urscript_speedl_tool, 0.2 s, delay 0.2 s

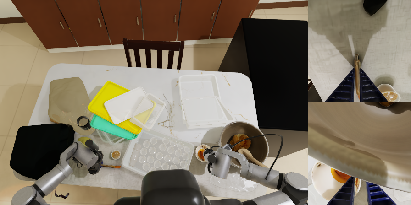R 293 1175 218, 11 95 28, 62 15 -77, 21. L -324 1199 192, 0 100 0, 16 0 99, 11. Camera 1215, -2 90 44, 100 2 0

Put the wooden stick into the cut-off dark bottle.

speedl(in_tool([0.037, -0.023, -0.134, 0.02, 0.01, 0.00]), a=5) # right
rq_move(201) # right
speedl(in_tool([0.003, 0.000, -0.167, 0.00, 0.00, 0.00]), a=5) # left
rq_move(255) # left
